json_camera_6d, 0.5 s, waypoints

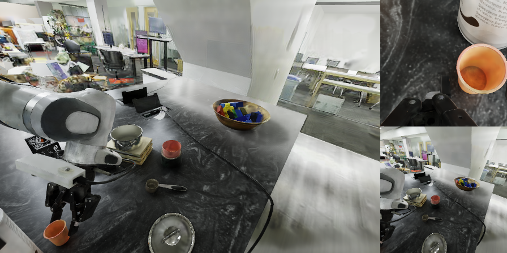R -314 249 388, -24 97 -5, -95 -23 20, 55. Camera 474, 9 -85 -52
{"arm": {"position": [-0.314, 0.249, 0.388], "rotation": [-0.184, -0.100, -0.978, -0.953, -0.227, 0.203], "gripper": 0.055}}

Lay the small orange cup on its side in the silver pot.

{"arm": {"position": [-0.316, 0.264, 0.390], "rotation": [-0.186, -0.097, -0.978, -0.954, -0.222, 0.204], "gripper": 0.055}}
